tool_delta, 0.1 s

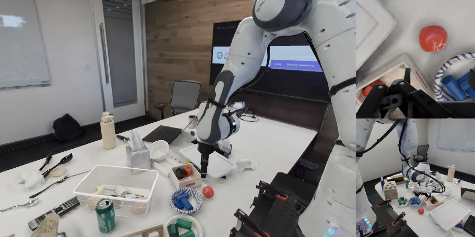R 137 526 703, 1 100 -2, -18 -1 -98, 78. Camera 657, 1 35 94, 100 -3 0

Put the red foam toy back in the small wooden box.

R527505523502499494499
